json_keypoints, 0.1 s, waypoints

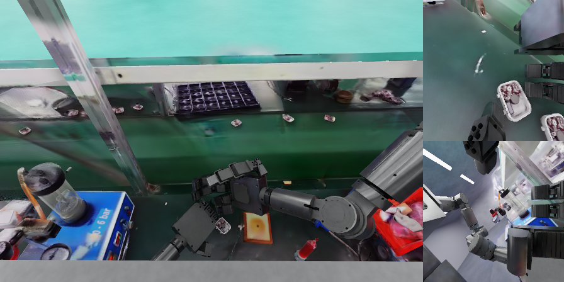R 308 19 293, -25 90 36, -14 -40 91, 73, tips -59 -51 145, -79 -134 144, -56 -154 142, -6 -90 64. L 309 51 19, 11 22 -97, 96 -27 5, 50, tips -57 80 130, -65 137 125, -41 159 128, -11 105 32. Base. Camera 59 2 755, 66 1 -75, 0 -100 0
{"right": {"points": [338.0, -88.5, 250.0, 314.1, 37.9, 251.1, 301.4, 0.7, 335.1], "thumb": [-59.2, -51.1, 145.4], "index": [-79.4, -133.9, 144.1], "middle": [-56.1, -154.0, 142.3], "ring": [-5.6, -90.1, 64.1]}, "left": {"points": [296.1, 24.7, 135.4, 343.0, 41.5, 20.8, 275.8, 60.1, 17.3], "thumb": [-57.1, 80.2, 130.3], "index": [-65.3, 137.1, 125.1], "middle": [-41.4, 159.2, 128.4], "ring": [-11.1, 104.7, 32.3]}, "base": [0.0, 0.0, 0.000]}

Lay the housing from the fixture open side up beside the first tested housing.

{"right": {"points": [339.1, -88.5, 251.3, 314.6, 38.4, 250.4, 300.8, 0.1, 337.3], "thumb": [-59.1, -52.2, 144.9], "index": [-79.1, -133.5, 144.0], "middle": [-55.8, -153.6, 142.2], "ring": [-5.7, -90.0, 63.8]}, "left": {"points": [295.9, 24.2, 138.1, 350.9, 39.3, 23.8, 266.3, 62.3, 19.8], "thumb": [-57.5, 75.2, 134.0], "index": [-68.3, 143.7, 127.2], "middle": [-46.5, 170.3, 129.8]}, "base": [0.2, -0.3, -0.001]}
